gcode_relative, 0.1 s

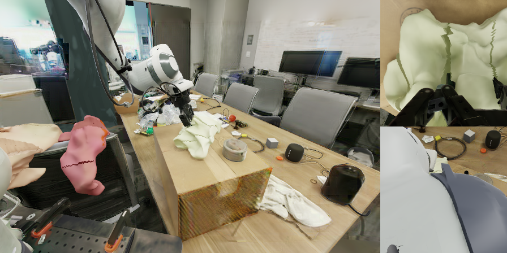R 572 -223 321, 0 -39 -92, 100 4 -2, 47. Camera -33 -338 643, 87 19 -45, 21 -98 1

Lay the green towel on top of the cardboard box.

G91 G1 X-2.6 Y-1.8 Z-3.7 A2.3 B0.2 C-0.1 S7.5
